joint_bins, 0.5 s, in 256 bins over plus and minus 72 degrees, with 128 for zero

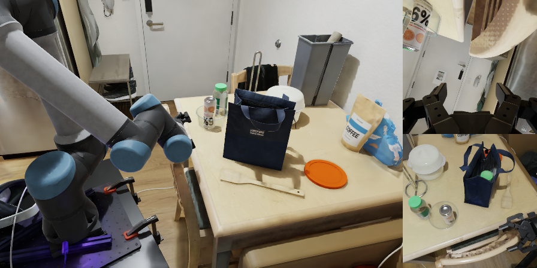R joints -222 -96 139 -79 -25 14, 401 119 183, 36 90 -26, -91 27 -32, 72. Camera 55 -607 675, 46 68 -57, 84 -55 2

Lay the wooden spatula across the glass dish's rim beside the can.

134 151 99 105 92 131 216
